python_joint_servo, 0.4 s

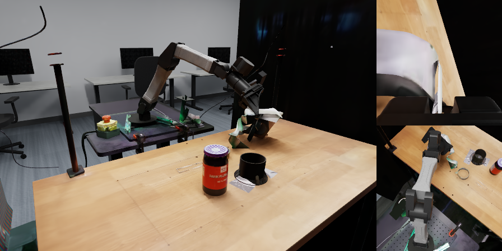R joints 35 122 101 -13 18 -55, 527 257 154, 82 19 -53, 57 -27 78, 5. Camera 1139 -394 400, -82 47 -33, 50 86 0
arm.servo_j([0.602, 2.124, 1.757, -0.228, 0.314, -0.961])
arm.gripper.move(0.005)

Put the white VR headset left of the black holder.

arm.servo_j([0.528, 2.322, 2.065, -0.278, 0.407, -0.678])
arm.gripper.move(0.000)
